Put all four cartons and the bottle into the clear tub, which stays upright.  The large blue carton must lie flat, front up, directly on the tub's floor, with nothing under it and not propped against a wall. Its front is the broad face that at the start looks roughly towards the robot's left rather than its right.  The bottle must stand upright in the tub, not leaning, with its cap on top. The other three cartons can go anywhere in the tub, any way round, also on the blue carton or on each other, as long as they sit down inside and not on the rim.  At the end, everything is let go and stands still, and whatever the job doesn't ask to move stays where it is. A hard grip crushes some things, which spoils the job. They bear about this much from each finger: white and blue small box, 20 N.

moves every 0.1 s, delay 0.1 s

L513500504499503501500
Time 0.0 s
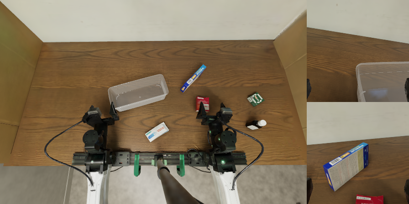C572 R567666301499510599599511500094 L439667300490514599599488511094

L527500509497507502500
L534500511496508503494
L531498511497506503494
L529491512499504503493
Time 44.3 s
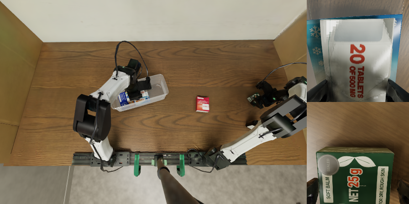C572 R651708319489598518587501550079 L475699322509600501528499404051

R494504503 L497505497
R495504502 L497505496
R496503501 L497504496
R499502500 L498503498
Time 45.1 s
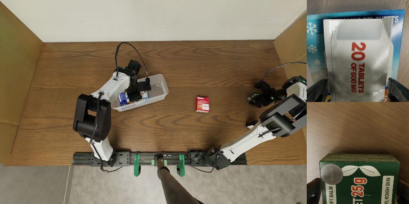C572 R649709320488598517587502549074 L474700321507600501528499404062

R500499499500499500495
R501499500500499499495
R500499500500499500495
R500499500500500500495
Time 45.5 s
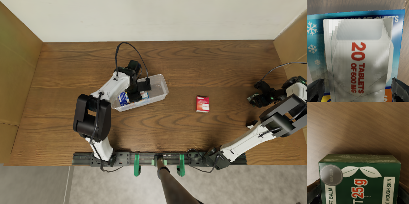C572 R649709320488598517587502549067 L474700321507600501528499404066

R501499500500500500495
R501499500500500500495
R501499500500500499495
R501499500500500499495
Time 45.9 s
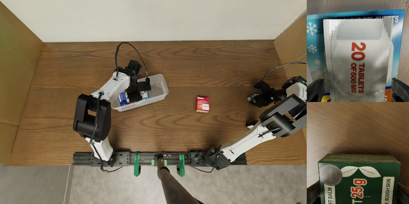C572 R649709320488598517587502549064 L474700321507600501528499404066

R494477500500500500508 L498477500
R487455500 L497455499
R481451503 L494442503503499499500
R482448511505501494500 L492438509508498497500
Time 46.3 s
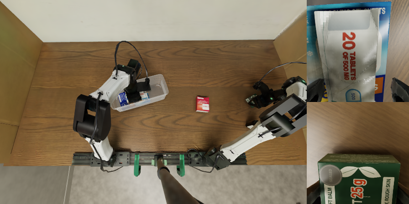C572 R644706318482598512586509550064 L473694318505600494529493404066

R482451510506503493500 L489441508509498497500
R473461505504504495500 L480451504509496496505
R466471501502505497500 L472461499509495496505
R462475502502505497500 L465468494508493496506
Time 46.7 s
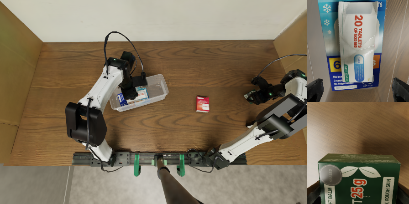C572 R636697320485598514586506550064 L468683319507600499533497406069

R462474504503505496500 L463473487506494496500
R463472504504505496500 L464478484504494495506
R464472503504506496500 L465479484504495495500
R464473502504506497500 L466479484505495495505
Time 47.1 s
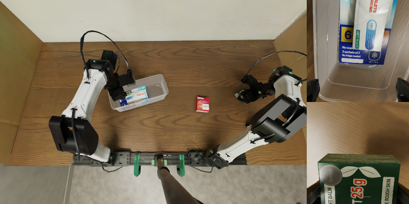C572 R622694320486598513587506550064 L455677317508600505543501410077

R463475502504506497500 L467479484505495495500
R463476503504506497500 L468479484505495495505
R463476503504506497500 L468480485505495495500
R463476503504507497500 L469481484506495495506
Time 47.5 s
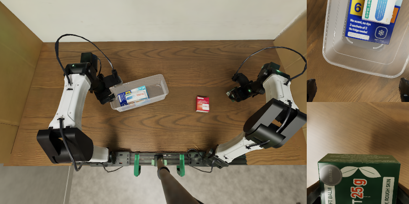C572 R608690321487598513587505548064 L442672313510599509552502415083

R463477502504507497500 L469481484506496495500
R464477502504507498500 L469480484506496495506
R464478502504507498500 L469480485506496496500
R464479502504507498500 L469478487507496496505
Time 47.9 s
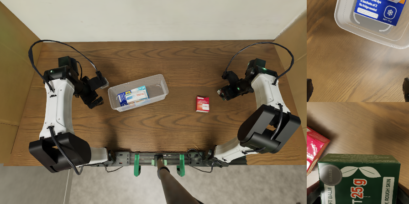C572 R592686322488598514588504547064 L427669308513598512562501421091

R462479501503507498500 L469476489508496497500
R462479501503508498500 L481476496509499498500
R463480500503508499500 L493479501508502499500
R463482498503508499500 L503482503507503499500
